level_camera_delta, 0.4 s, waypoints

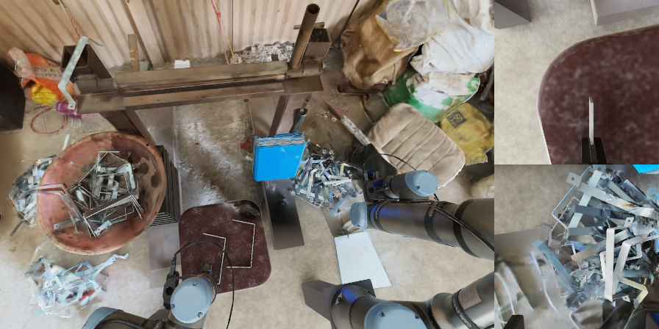R 531 941 241, -3 98 17, -15 -18 97, 86. L -73 857 -87, 0 100 0, 2 0 100, 2. Camera 1286, 6 94 34, 100 -6 0

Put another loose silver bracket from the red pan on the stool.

R500500500500500500501 L499504500500500500498
